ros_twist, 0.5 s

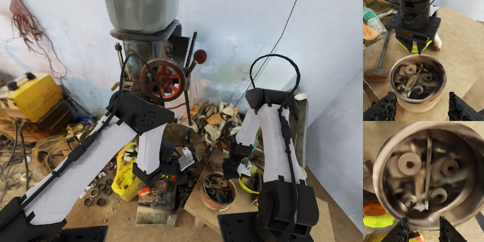R 286 -324 214, 1 -2 -100, -98 19 -1, 27. L 245 -130 359, 9 -89 -45, -99 -12 3, 46. Camera -63 -8 915, 75 -11 -65, -9 -99 6

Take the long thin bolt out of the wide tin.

right_twist: {linear: {x: 0.001, y: 0.000, z: -0.011}, angular: {x: 0.00, y: 0.01, z: 0.00}}
right_gripper: {position: 0.027}
left_twist: {linear: {x: 0.000, y: -0.006, z: -0.016}, angular: {x: -0.04, y: -0.02, z: -0.02}}
left_gripper: {position: 0.045}
